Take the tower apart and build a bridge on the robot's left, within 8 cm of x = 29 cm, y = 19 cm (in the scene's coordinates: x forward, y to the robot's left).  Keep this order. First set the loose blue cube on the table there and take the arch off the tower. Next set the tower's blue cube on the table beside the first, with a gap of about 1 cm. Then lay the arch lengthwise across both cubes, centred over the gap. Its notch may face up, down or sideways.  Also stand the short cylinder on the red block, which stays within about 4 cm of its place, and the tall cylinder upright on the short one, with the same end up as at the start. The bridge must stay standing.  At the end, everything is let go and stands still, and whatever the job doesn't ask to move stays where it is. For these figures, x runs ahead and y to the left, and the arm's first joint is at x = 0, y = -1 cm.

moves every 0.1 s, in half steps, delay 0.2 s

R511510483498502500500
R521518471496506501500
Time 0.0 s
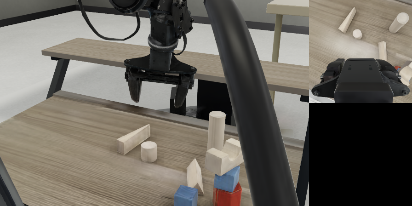C524 R500557381495593537401490510052

R519528468491506503500
R513536470488506502500
R510538473482508501500
R514540476478514501500
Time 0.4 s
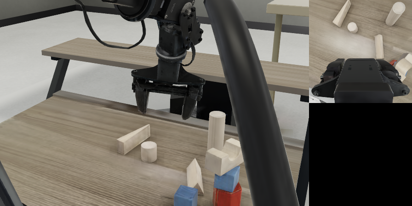C524 R503561377495594533401490513052

R518540476476522500500
R520540477473526502500
R512528486483518504500
R510526489485516504500
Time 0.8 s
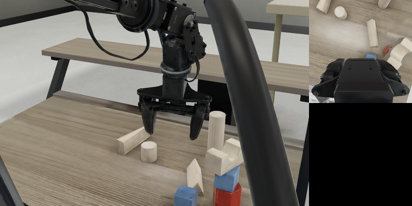C524 R507568371501598518403496524052

R512526488484520502500
R510526489486516502500
R505522493488512502500
R505518493490512502500
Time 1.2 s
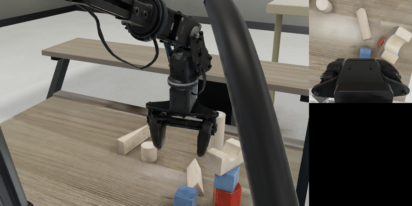C524 R509572369502599510405499532052

R505518495491512503500
R503516496493510503500
R503516496495508503500
R503518496496508501500
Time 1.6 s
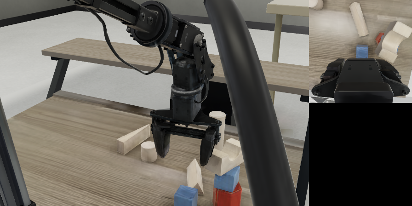C524 R510575368502600504407500537052

R503518496494508501500
R500512498496508501500
R500506500500506502500
R500504502
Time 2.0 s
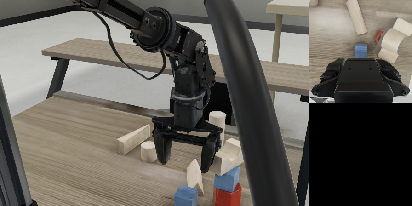C524 R510577367501600501408501539052

R500504502
hold
hold
hold
hold
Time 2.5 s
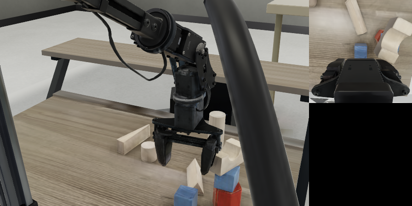C524 R511578367501600501408501540052

hold
R498526498
R498552498
R497562493
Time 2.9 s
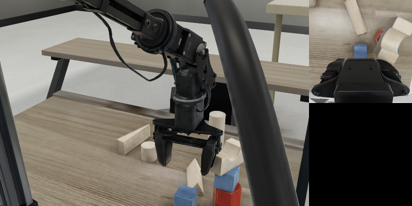C524 R511578367502600502409501541052

R497560493
R497548495
R497542495
R498532500498500502493
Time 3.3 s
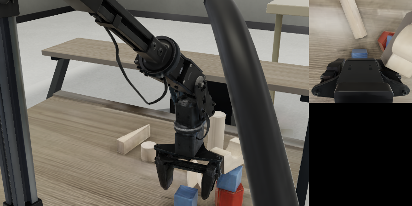C524 R511589367502600502409501541052

R496526497498500502493
R496514497500500500460
R498506500500500500460
R498500500500500500469
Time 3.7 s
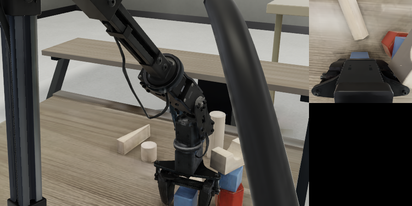C524 R511595367501600501409501541039

R498500500500500500473
R500500502500500500473
R500500502500500500473
R498484500
R500466500
R500462502
R502464502
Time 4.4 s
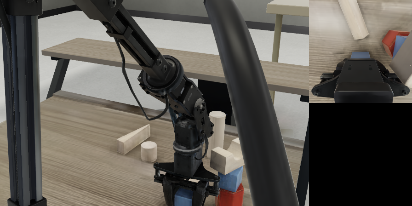C524 R510596366500600500409501542029

R501478504
R503488505
R503492505
R503492505
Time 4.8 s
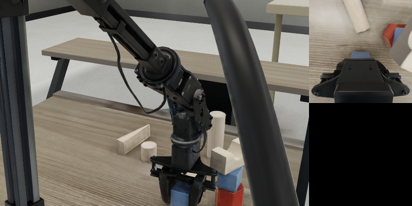C524 R509592365499600498409500542029

R501494504
R502494502
R502494502
R502496502
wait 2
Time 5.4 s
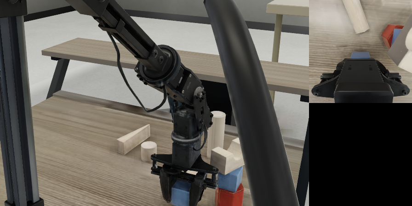C524 R510591365499600499409500542029

hold
R489484508500498500490
R475470519
R460470535500496500490
R445478544500492500490
R450486539500490500490
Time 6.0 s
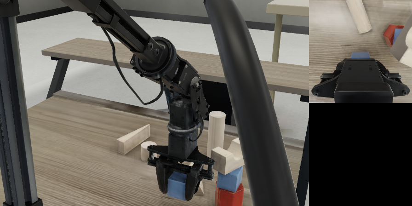C524 R507588367499600498410500544029

R450490539500488500490
R443492542500488500490
R452494535500488500490
R452498535498486500490
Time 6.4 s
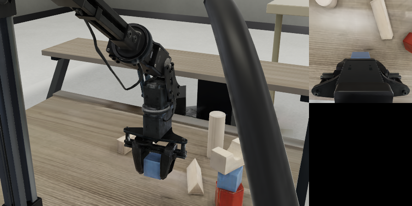C524 R498584375499600499408500540029

R445500540498486500490
R457502530500488500490
R455506528498486500490
R448506537498482500490
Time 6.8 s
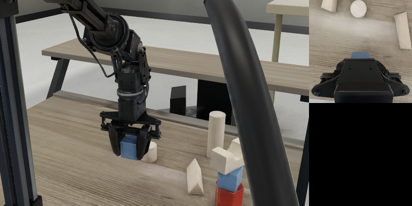C524 R489582383500600501406500533029

R439508542498476500490
R440512540496476501490
R444514536496478501490
R448514535498478500490
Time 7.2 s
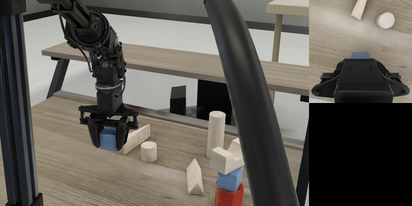C524 R480582391500600502402500522029

R451516531496480499490
R453516529496482499490
R456520526498484500490
R458522524498486500490
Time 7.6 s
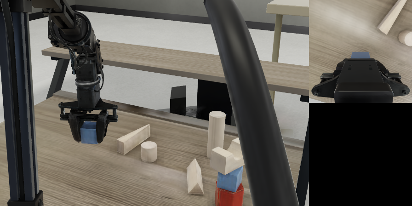C524 R470583398500600501400500509029

R465524521496488499490
R469526520498490500490
R482520510
R490524502
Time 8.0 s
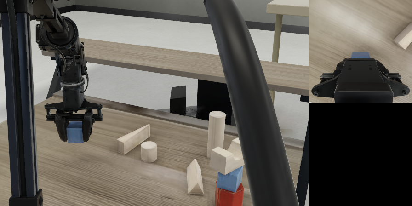C524 R463586403500600501400500501029

R493528503
R494524501
R496522499
R496522499
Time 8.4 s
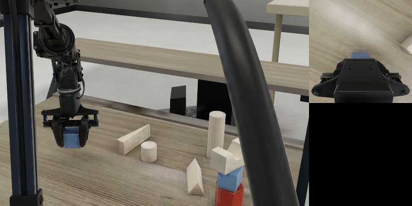C524 R462589404500600500400500500029

R496524497
R497518495
R496518497
R496520497
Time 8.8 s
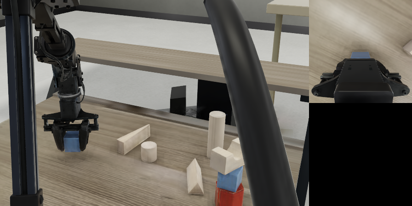C524 R462591405500600501400500499029

R496520497
R496514497
R496510497
R496508497
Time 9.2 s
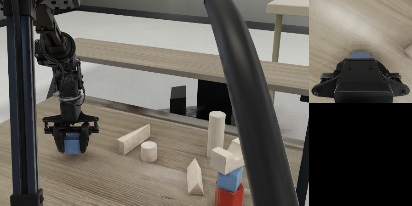C524 R462593406500600501400500499029

R496508497
R498506498
hold
hold
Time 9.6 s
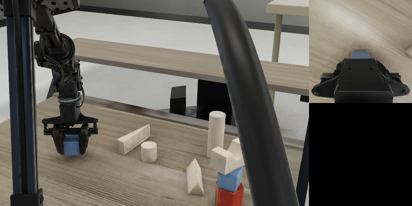C524 R461594406500600501400500499029

hold
R500510498
R500516498
R500512498498500500516
R500504500498500500516
R500502500498500500512
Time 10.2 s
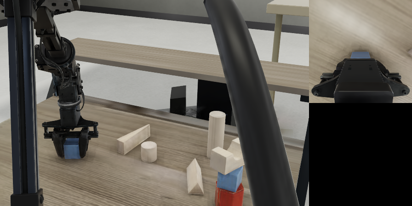C524 R461596406500600501400500499029

hold
hold
hold
hold
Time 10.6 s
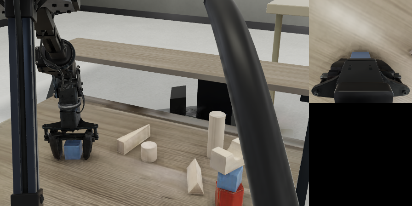C524 R461596405500600500400500499043

R500472500500500500509
R500448500500500500509
R517426494502500500505
R531408493
R557414482506506501500
R581428474506508501500
